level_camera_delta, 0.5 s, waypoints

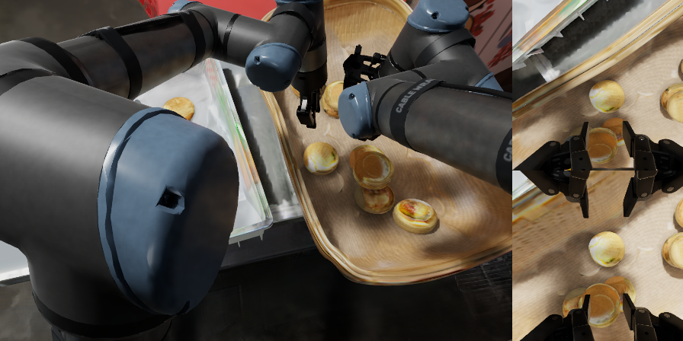R 235 677 446, -11 99 0, 29 3 96, 43. L 124 677 480, 20 98 -10, 29 3 96, 45. Camera 894, -1 89 45, 100 1 0

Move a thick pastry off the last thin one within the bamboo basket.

R532523488499498499501 L530521487500498500499
